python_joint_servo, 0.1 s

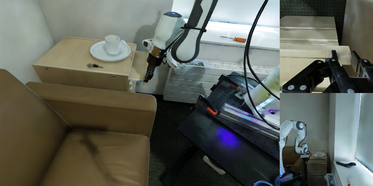R joints 8 39 5 -135 -22 185 -9, 488 171 22, 15 13 -98, -65 76 0, 30. Camera 106 624 519, 47 -50 -72, -68 -73 6
arm.servo_j([0.142, 0.684, 0.083, -2.358, -0.379, 3.231, -0.150])
arm.gripper.move(0.030)

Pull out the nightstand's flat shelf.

arm.servo_j([0.112, 0.618, 0.019, -2.549, -0.428, 3.334, -0.186])
arm.gripper.move(0.000)
